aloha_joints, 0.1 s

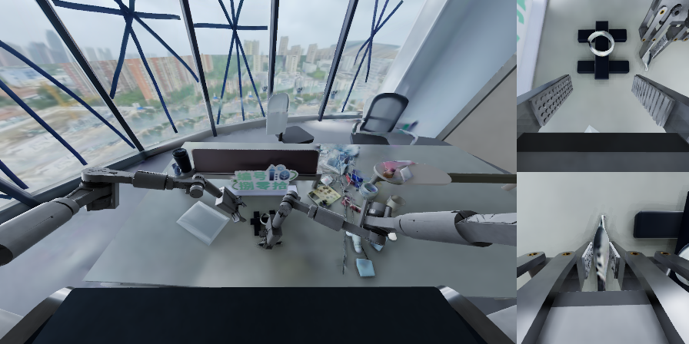R joints -59 96 47 -80 34 80 -33, 356 -40 25, -2 20 -98, 100 6 -1, 23. L joints 25 71 -7 -86 -75 37 11, 475 70 116, 4 -51 -86, -100 -6 -1, 78. Torso joints 200. Base. Camera 58 -2 811, 73 0 -68, 0 -100 0
[0.443, 1.246, -0.118, -1.500, -1.311, 0.650, 0.188, 0.97, -1.033, 1.673, 0.824, -1.394, 0.588, 1.400, -0.583, 0.29, 0.200, 0.000, 0.000, 0.000]

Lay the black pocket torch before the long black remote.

[0.443, 1.246, -0.118, -1.500, -1.311, 0.650, 0.188, 0.99, -1.033, 1.674, 0.824, -1.386, 0.586, 1.393, -0.587, 0.23, 0.200, 0.000, 0.000, 0.000]
